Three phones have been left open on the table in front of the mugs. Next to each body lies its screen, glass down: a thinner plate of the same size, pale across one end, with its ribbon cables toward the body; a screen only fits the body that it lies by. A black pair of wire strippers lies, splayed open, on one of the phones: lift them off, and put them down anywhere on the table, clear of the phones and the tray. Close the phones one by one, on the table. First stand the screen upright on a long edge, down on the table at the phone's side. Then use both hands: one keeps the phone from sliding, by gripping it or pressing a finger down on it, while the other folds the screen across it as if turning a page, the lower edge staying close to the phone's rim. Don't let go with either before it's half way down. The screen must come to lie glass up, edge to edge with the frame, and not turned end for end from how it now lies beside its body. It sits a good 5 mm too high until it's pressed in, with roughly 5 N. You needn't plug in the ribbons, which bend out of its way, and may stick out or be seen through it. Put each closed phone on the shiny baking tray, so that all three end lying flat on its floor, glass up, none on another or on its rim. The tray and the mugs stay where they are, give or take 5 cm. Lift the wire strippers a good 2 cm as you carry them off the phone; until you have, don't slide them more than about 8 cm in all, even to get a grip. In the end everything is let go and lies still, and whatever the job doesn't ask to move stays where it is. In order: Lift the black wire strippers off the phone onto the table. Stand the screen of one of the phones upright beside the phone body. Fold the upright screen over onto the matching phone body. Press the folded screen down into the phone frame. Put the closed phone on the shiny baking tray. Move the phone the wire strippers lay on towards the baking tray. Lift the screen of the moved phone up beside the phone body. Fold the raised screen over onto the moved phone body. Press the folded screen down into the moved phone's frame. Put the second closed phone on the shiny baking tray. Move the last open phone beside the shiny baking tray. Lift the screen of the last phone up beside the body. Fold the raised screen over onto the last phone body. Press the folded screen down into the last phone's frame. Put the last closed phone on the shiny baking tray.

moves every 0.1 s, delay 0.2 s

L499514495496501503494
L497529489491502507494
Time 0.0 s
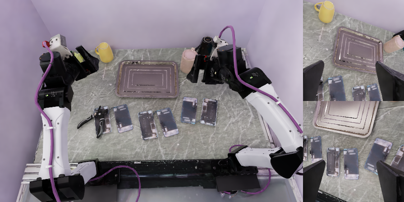C560 R543667376461560570592534522086 L436651381509531595590457506086

L496542484487503510495
L496534485490503510500
L497532484490503510493
L496533485491504511493
L496540484489504512495
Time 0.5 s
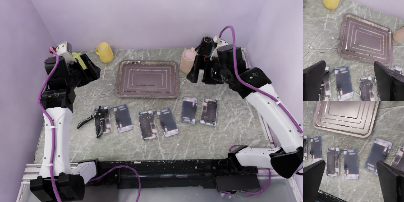C560 R543667376461560570592534522086 L435663379509543590592463509079

L496536486490504510500
L496537487490504510494
L497537488490504510494
L497543487488504510495
L497535489490504509500
